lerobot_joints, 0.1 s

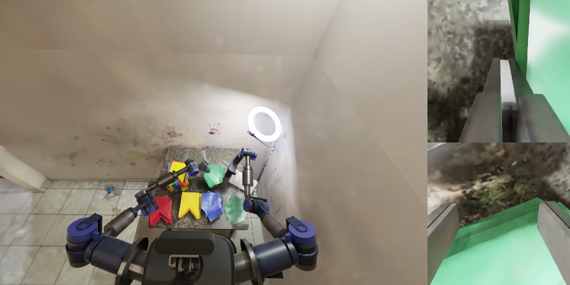R joints 142 -95 -61 -56 -3 109 115, 577 -179 101, -10 33 -94, -90 37 22, 51. L joints 34 95 -39 -56 -33 73 -45, 618 -8 98, 30 -30 -91, -30 -93 22, 0. Camera -96 -66 1356, 63 -1 -78, 1 -100 2
{"right_j1.pos": 142.3, "right_j2.pos": -94.8, "right_j3.pos": -61.4, "right_j4.pos": -55.7, "right_j5.pos": -3.4, "right_j6.pos": 108.8, "right_j7.pos": 114.7, "right_grip.pos": 56, "left_j1.pos": 34.5, "left_j2.pos": 94.5, "left_j3.pos": -39.2, "left_j4.pos": -56.2, "left_j5.pos": -33.0, "left_j6.pos": 72.5, "left_j7.pos": -45.0, "left_grip.pos": 0}

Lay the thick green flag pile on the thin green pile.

{"right_j1.pos": 141.1, "right_j2.pos": -94.7, "right_j3.pos": -61.6, "right_j4.pos": -58.7, "right_j5.pos": -2.6, "right_j6.pos": 110.8, "right_j7.pos": 113.4, "right_grip.pos": 55, "left_j1.pos": 34.1, "left_j2.pos": 95.7, "left_j3.pos": -39.0, "left_j4.pos": -56.1, "left_j5.pos": -32.9, "left_j6.pos": 72.6, "left_j7.pos": -45.7, "left_grip.pos": 0}
